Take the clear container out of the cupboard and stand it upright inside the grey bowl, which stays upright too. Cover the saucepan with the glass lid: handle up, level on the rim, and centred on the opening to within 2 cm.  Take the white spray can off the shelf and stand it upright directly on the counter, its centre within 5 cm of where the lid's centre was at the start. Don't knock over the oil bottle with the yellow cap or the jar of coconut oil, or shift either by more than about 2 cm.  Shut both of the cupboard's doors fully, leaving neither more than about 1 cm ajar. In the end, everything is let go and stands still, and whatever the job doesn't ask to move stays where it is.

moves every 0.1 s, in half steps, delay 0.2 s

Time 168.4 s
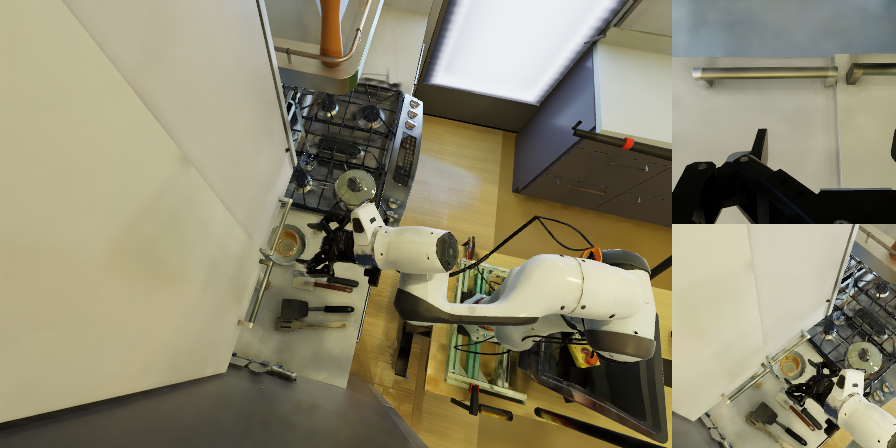C569 R474680306420556522473501404088e638662269

R520512496
R512506496
R504502499
hold
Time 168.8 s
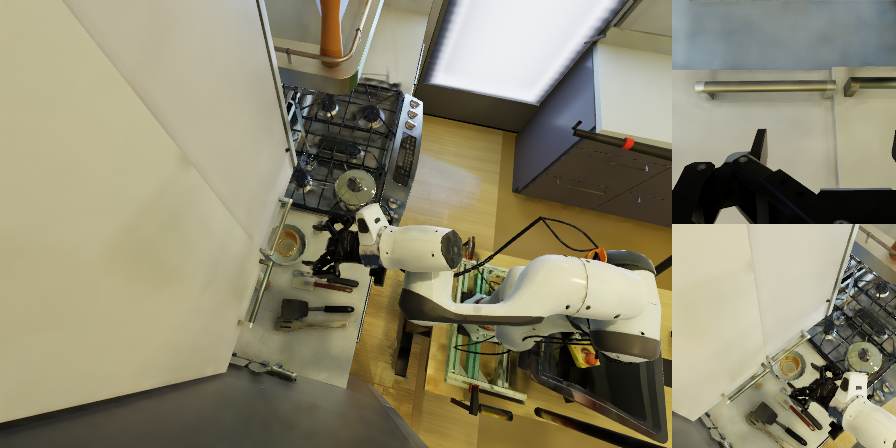C569 R477682306421557521475500403088e640663268

R494498502
R493498501
R493498501
R493498501
R493498501
R493498501
R493498501
R493498501
R493496501
R493496501
R496496501
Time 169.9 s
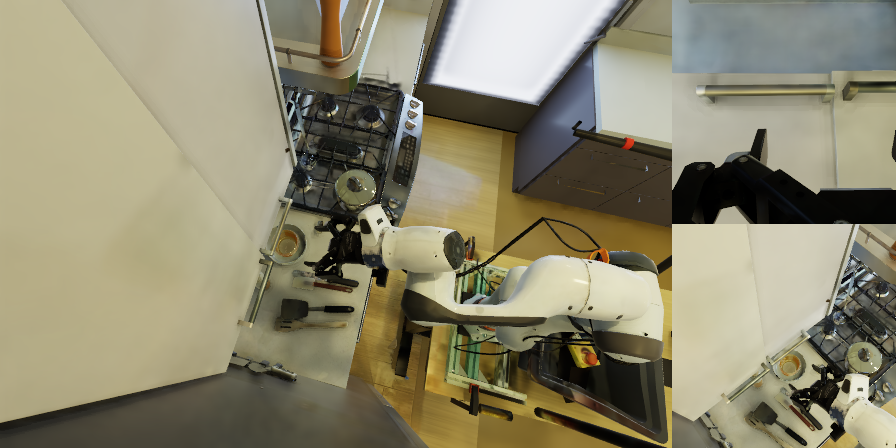C569 R478683306421558521475500403088e641663268

R497496500
hold
hold
hold
